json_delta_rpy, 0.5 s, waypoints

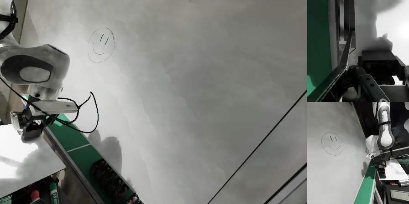R 337 65 77, -2 0 -100, -100 1 2, 50. Camera 92 -425 511, 91 34 -23, 41 -79 45

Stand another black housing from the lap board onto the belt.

{"arm": {"position": {"x": 50.5, "y": -109.5, "z": 20.6}, "rotation": {"roll": 0.0, "pitch": -0.2, "yaw": -0.4}, "grip": 0.11}}
